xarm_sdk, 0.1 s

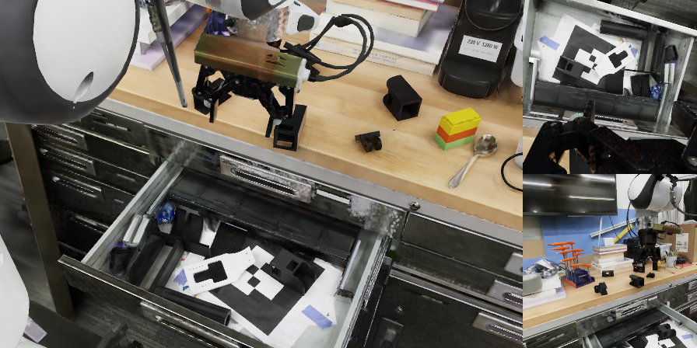R 500 74 457, -19 8 -98, -26 96 12, 83. Camera -32 -257 1012, 60 33 -73, 48 -88 0
arm.set_servo_cartesian([499.8, 73.6, 456.8, 172.8, -9.2, -163.6])
arm.set_gripper_position(847)

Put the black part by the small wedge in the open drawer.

arm.set_servo_cartesian([581.6, 54.4, 435.0, 177.5, -3.3, -159.7])
